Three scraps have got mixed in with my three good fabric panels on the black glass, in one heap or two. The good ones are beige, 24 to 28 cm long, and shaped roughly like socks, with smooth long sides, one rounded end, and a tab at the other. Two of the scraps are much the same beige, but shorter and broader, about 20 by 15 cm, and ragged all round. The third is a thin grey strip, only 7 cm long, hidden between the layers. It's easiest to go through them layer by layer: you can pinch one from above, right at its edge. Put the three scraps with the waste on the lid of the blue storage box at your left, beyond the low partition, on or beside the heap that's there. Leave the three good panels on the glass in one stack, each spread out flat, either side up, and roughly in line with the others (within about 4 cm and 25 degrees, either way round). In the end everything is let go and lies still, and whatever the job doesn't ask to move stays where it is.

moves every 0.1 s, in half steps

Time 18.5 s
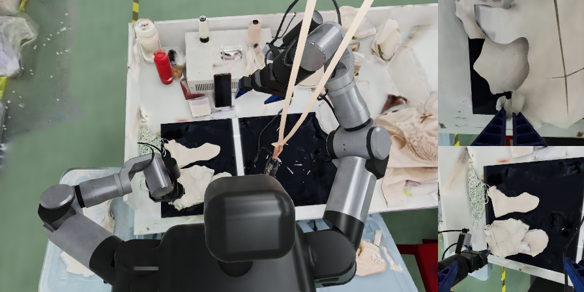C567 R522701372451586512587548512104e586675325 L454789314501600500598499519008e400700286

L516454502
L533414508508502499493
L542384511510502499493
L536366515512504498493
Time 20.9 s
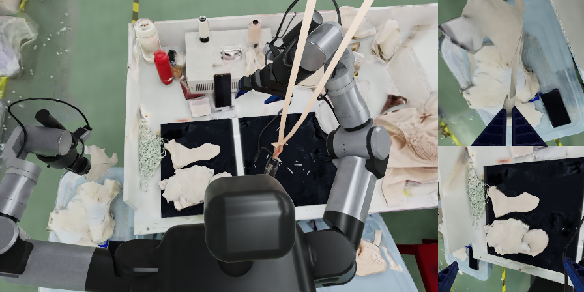C567 R522701372451586512587548512104e586675325 L382752328495600508593508464007e389669261

L459624481
L455610484499498504494
L451598484
L448590487501498506494
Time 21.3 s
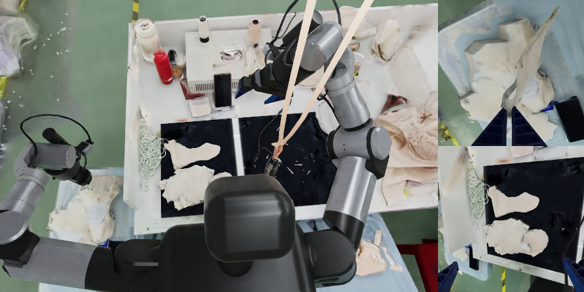C567 R522701372451586512587548512104e586675325 L373773326493599508593510464007e388677263

L442588486501498506494
L443588483501500506494
L439586484503498508494
L442584486503498508494
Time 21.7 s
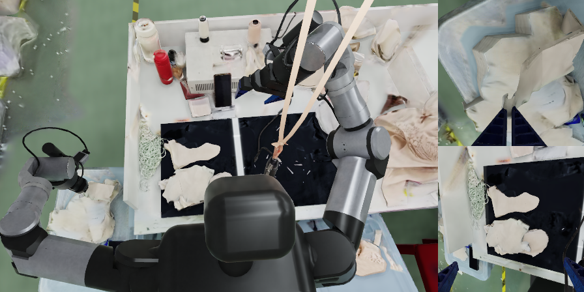C567 R522701372451586512587548512104e586675325 L364789325489599511592514464007e389685265

L442582486501498508495
L446574487503498510495
L448568487506498513495e510556499
L456558488508500517495e507546491
